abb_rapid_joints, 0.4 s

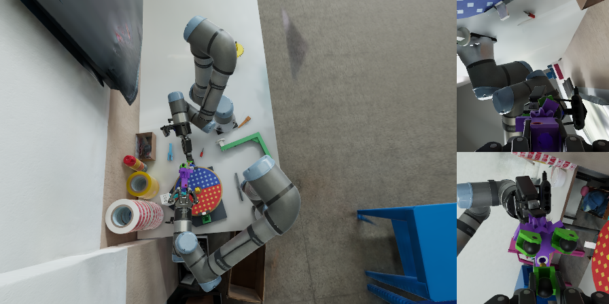R joints -62 -81 -155 40 140 62, 272 -80 312, 19 97 -18, 23 -22 -95, 22. L joints -78 -92 -109 -138 36 3, 341 21 308, -36 -91 -21, 85 -41 34, 27. Camera 219 244 1429, -11 -24 -96, -91 42 0
T_ROB_R: MoveAbsJ [-61.7,-81.0,-155.4,40.4,139.7,61.7], vmax, fine, tool0;
T_ROB_R: g_MoveTo 21.7;
T_ROB_L: MoveAbsJ [-77.8,-92.3,-108.7,-138.3,35.7,2.5], vmax, fine, tool0;
T_ROB_L: g_MoveTo 27.2;

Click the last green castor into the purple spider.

T_ROB_R: MoveAbsJ [-60.4,-81.7,-154.8,41.0,138.4,62.3], vmax, fine, tool0;
T_ROB_R: g_MoveTo 0.4;
T_ROB_L: MoveAbsJ [-77.5,-92.6,-109.1,-139.2,34.5,2.7], vmax, fine, tool0;
T_ROB_L: g_MoveTo 0.1;
